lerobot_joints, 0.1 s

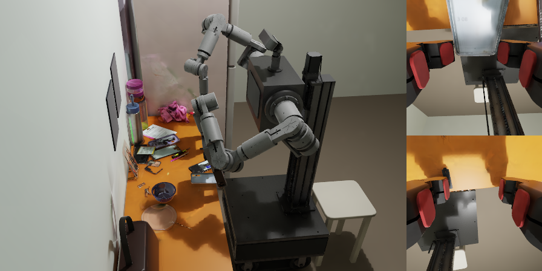R joints 29 95 122 84 -40 51 55, 299 -211 40, -4 -12 -99, -7 -99 12, 106. L joints -139 -100 150 -93 -64 123 -87, 251 153 32, -30 0 -95, -9 -100 3, 63. Camera 493 1561 1273, -8 -82 -56, -99 10 0
{"right_j1.pos": 29.4, "right_j2.pos": 95.2, "right_j3.pos": 121.5, "right_j4.pos": 83.9, "right_j5.pos": -39.8, "right_j6.pos": 51.2, "right_j7.pos": 54.9, "right_grip.pos": 100, "left_j1.pos": -139.2, "left_j2.pos": -100.5, "left_j3.pos": 150.4, "left_j4.pos": -93.0, "left_j5.pos": -64.3, "left_j6.pos": 122.8, "left_j7.pos": -87.0, "left_grip.pos": 60}

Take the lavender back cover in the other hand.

{"right_j1.pos": 30.2, "right_j2.pos": 94.5, "right_j3.pos": 122.4, "right_j4.pos": 83.4, "right_j5.pos": -39.4, "right_j6.pos": 52.9, "right_j7.pos": 54.2, "right_grip.pos": 100, "left_j1.pos": -141.3, "left_j2.pos": -100.0, "left_j3.pos": 149.7, "left_j4.pos": -93.7, "left_j5.pos": -67.1, "left_j6.pos": 123.0, "left_j7.pos": -88.7, "left_grip.pos": 49}
